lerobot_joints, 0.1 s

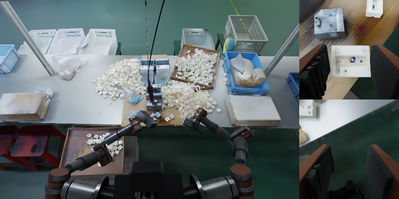R joints -46 57 55 -115 37 122 82, 453 -330 80, 31 -17 -94, -48 -88 0, 31. L joints -124 -100 139 -87 -11 78 -17, 534 -34 69, 38 -48 -79, -77 -63 1, 35. Camera -118 -21 1311, 56 1 -83, -1 -100 -2
{"right_j1.pos": -46.1, "right_j2.pos": 56.7, "right_j3.pos": 55.1, "right_j4.pos": -114.6, "right_j5.pos": 37.4, "right_j6.pos": 122.1, "right_j7.pos": 81.6, "right_grip.pos": 42, "left_j1.pos": -124.0, "left_j2.pos": -100.4, "left_j3.pos": 139.3, "left_j4.pos": -86.8, "left_j5.pos": -10.8, "left_j6.pos": 77.9, "left_j7.pos": -17.3, "left_grip.pos": 49}

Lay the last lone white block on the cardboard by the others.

{"right_j1.pos": -46.1, "right_j2.pos": 56.7, "right_j3.pos": 55.1, "right_j4.pos": -114.6, "right_j5.pos": 37.4, "right_j6.pos": 122.1, "right_j7.pos": 81.6, "right_grip.pos": 42, "left_j1.pos": -126.3, "left_j2.pos": -102.4, "left_j3.pos": 140.1, "left_j4.pos": -81.0, "left_j5.pos": -14.2, "left_j6.pos": 74.1, "left_j7.pos": -13.2, "left_grip.pos": 43}
